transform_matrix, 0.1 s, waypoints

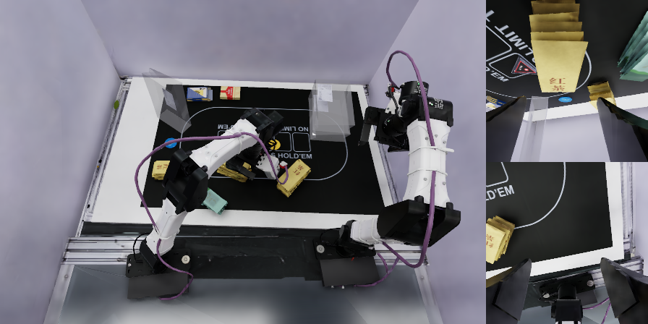R 254 -389 252, 39 -12 -91, -31 -95 -1, 86. L 305 34 133, 10 14 -98, -85 53 -1, 86. Camera -147 67 933, 48 -6 -88, -8 -100 2
right matrix: 0.868 -0.310 0.389 0.254 -0.286 -0.951 -0.119 -0.389 0.406 -0.008 -0.914 0.252; gripper: 0.086
left matrix: -0.515 -0.851 0.103 0.305 -0.839 0.525 0.145 0.034 -0.177 -0.012 -0.984 0.133; gripper: 0.086

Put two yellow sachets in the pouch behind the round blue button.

right matrix: 0.868 -0.313 0.385 0.254 -0.287 -0.950 -0.125 -0.389 0.405 -0.002 -0.914 0.252
left matrix: -0.515 -0.850 0.113 0.305 -0.840 0.526 0.133 0.034 -0.172 -0.026 -0.985 0.134
